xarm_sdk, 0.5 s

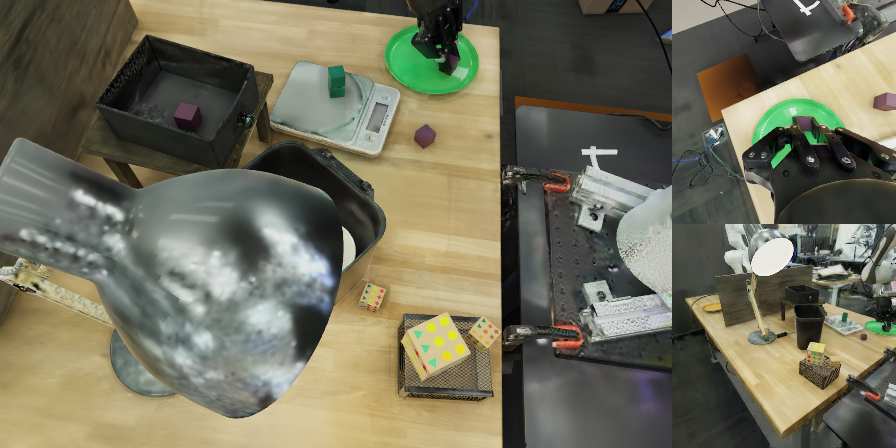R 308 -356 30, -47 23 -85, 46 89 -1, 25. Camera 439 331 691, 4 -44 -90, -99 -13 2
arm.set_servo_cartesian([307.7, -355.8, 30.4, -179.3, -31.4, 152.2])
arm.set_gripper_position(244)

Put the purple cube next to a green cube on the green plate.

arm.set_servo_cartesian([318.6, -351.4, 52.7, -178.9, -26.8, 149.2])
arm.set_gripper_position(527)
